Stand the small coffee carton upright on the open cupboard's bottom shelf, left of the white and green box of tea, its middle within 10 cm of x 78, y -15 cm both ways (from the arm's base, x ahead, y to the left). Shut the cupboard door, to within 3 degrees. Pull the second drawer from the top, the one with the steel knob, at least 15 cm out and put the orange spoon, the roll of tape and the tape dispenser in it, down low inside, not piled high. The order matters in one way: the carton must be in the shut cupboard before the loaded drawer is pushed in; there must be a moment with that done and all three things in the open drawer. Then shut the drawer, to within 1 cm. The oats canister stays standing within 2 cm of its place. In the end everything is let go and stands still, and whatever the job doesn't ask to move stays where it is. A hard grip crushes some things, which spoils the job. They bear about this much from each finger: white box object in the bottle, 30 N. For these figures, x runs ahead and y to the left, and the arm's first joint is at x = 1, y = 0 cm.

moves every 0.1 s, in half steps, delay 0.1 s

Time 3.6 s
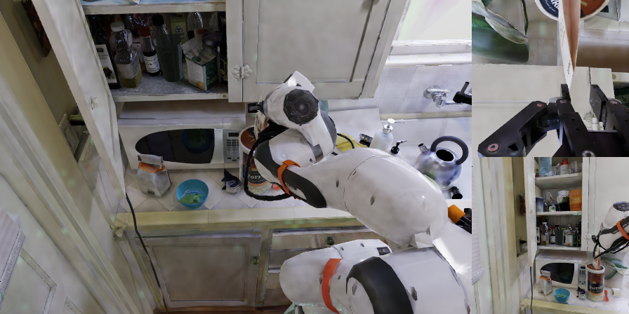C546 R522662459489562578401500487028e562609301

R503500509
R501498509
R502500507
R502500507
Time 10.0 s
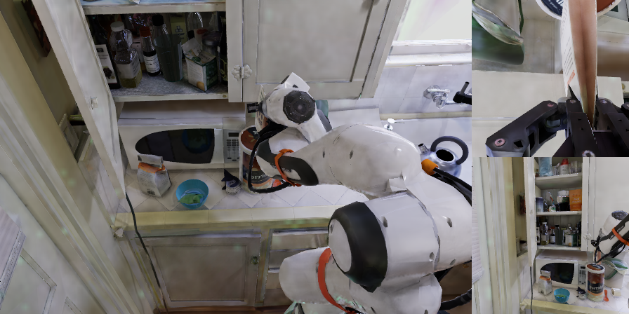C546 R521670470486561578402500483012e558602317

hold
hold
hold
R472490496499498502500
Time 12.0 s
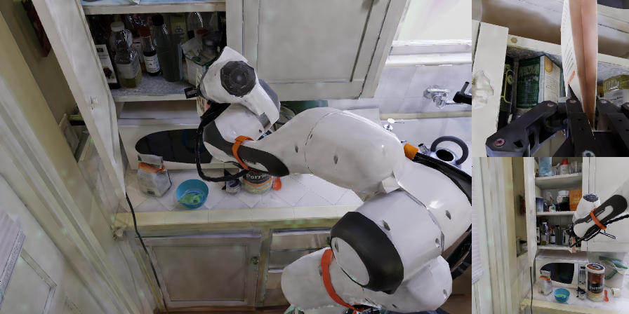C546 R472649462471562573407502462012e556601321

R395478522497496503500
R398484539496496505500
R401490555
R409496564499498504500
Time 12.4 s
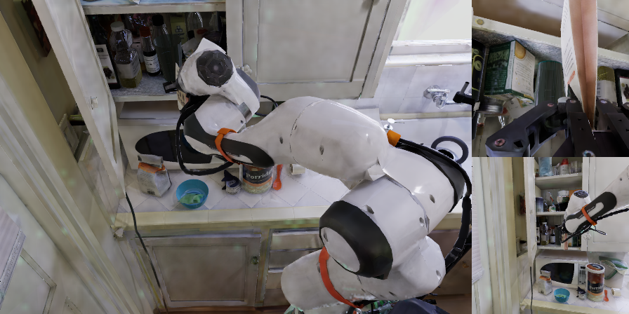C546 R458645462468562571409501458012e552600327

R432500558
R447504563
R461506563
R466506561501506503500
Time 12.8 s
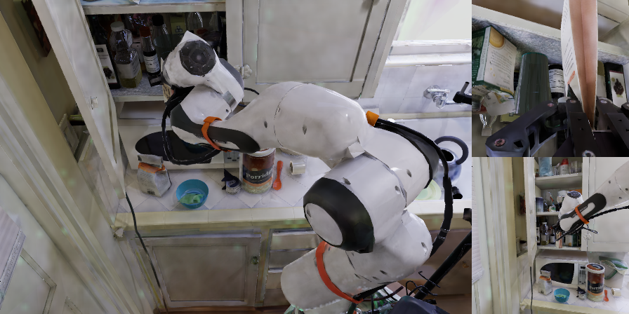C546 R450644468466562570410501456012e548599336

R470506556501506504500
R474506549501506504500
R479506542501506504500
R480506538501506503500
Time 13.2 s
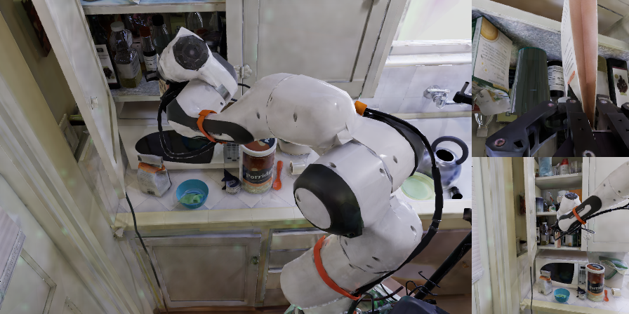C546 R446645473466562571410500456012e546599342

R482506536
R483504535
R483504535
R487504529
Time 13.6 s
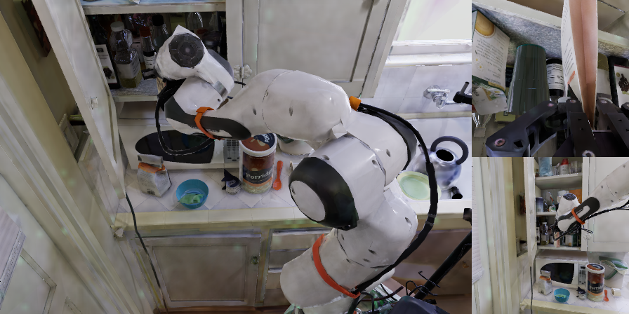C546 R444645476466562571410501457012e544600345

R490506524
R493506521
R497506518
R497504518
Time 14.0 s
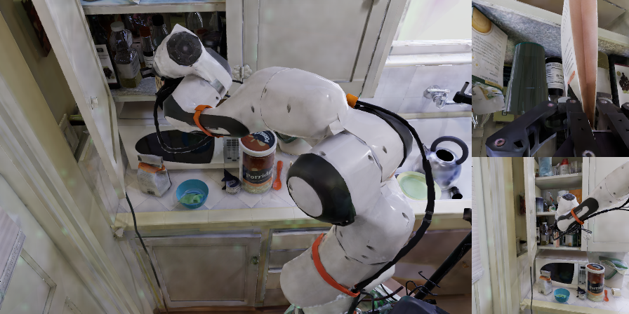C546 R444645477466562571410501457012e544600347

R499504516
R498504514
R496504511
R496502505
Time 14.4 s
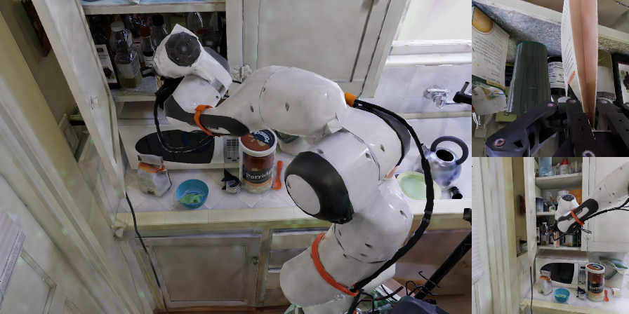C546 R444646479467562572409500458012e543600348

hold
hold
hold
hold
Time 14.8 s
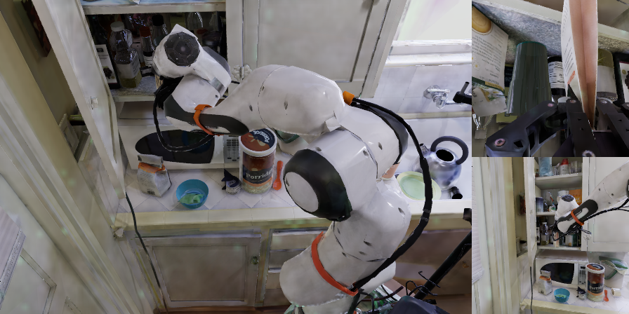C546 R443646479467562572409500459012e543600349

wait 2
R488502526
R476504551
R475506555
R465510573
R459512584
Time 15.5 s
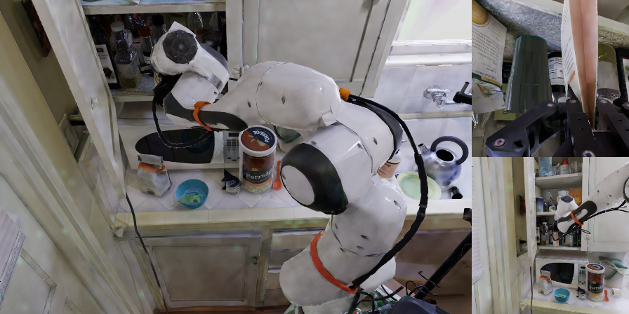C546 R441646484467561572409500458012e541601354

R465508567
R461506572
R462504568
R465502558
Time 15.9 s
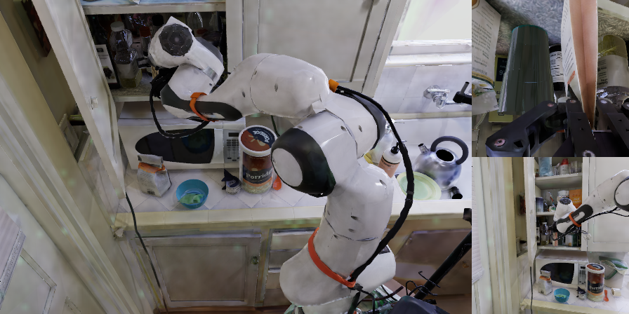C546 R437647494467561572409500459012e539604364

R464504554
R464506548
R467506540
R468506534
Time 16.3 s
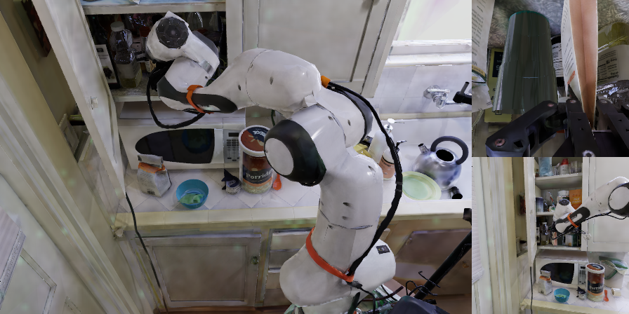C546 R434647502467561572409499459012e536608371

R472506529
R478504518
R482510511
R486514506
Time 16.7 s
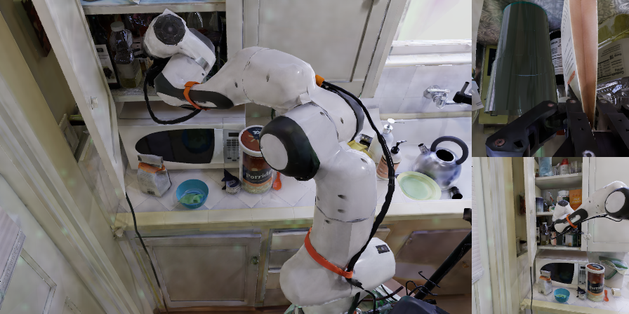C546 R432647505467561572409498459012e535610375

R489520503
R489522503
R491518501
R491512501
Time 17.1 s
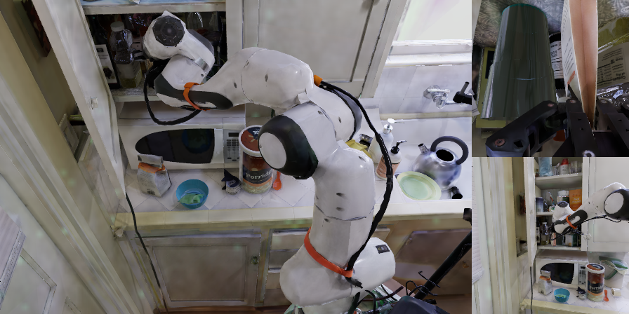C546 R432650506467561572409499459012e535611376

R492506500
R492504500
R492504500
R492504500
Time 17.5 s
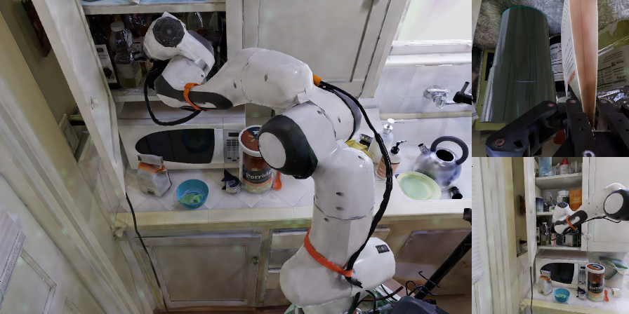C546 R432650506467561572409499459012e534611377

R492504500
R494504500
R496504501
hold
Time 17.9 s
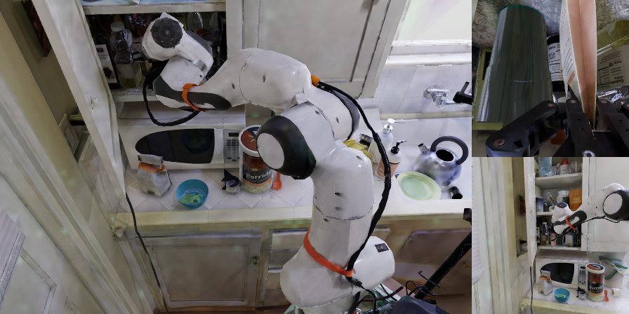C546 R431650506467561572409500459012e534611377

hold
hold
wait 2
R502502501500500500514
R502502501500500500514
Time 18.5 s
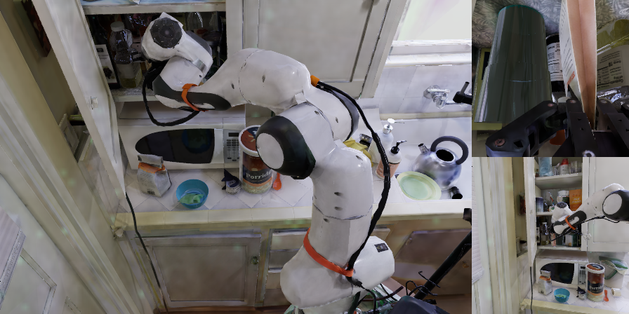C546 R431650506467561572409500459014e533611377

R500502500500500500512
hold
R501494498
R501492498
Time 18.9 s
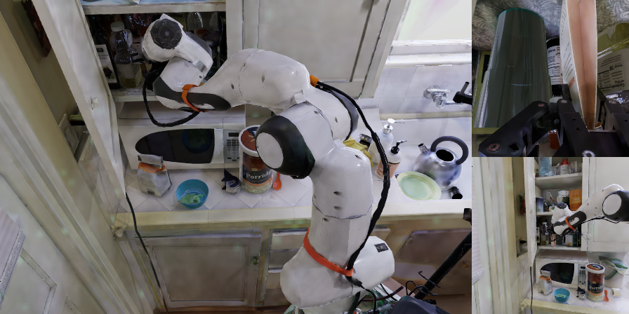C546 R431652506467562572409500459026e533611377

R501492498
R501494496
R501496496
R501498496
R501498496
R514496469
R527494441
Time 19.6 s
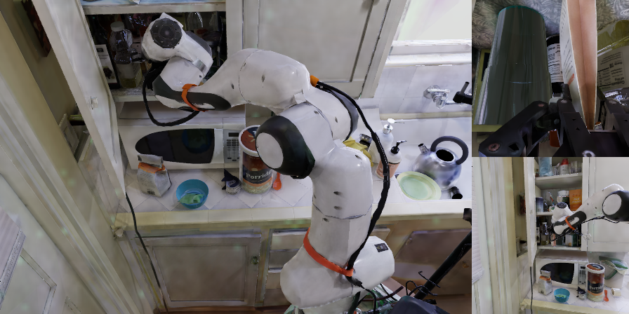C546 R430651506467561572409500459026e534611376

R536496425
R549500409
R561502399
R563506404
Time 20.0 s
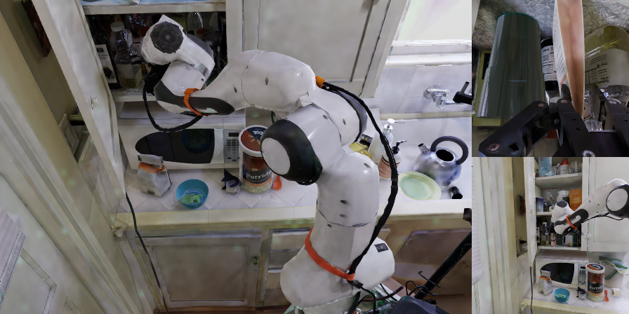C546 R432648496466560572409500458026e536607368

R566508401
R566508401
R563510406
R552510428
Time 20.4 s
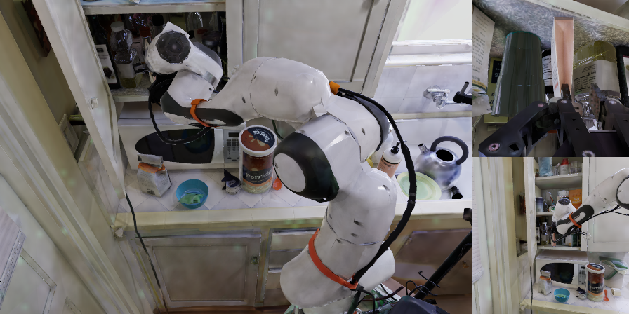C546 R438647484466560572409500458026e540602357

R546512439
R541512448
R536512452
R532512458
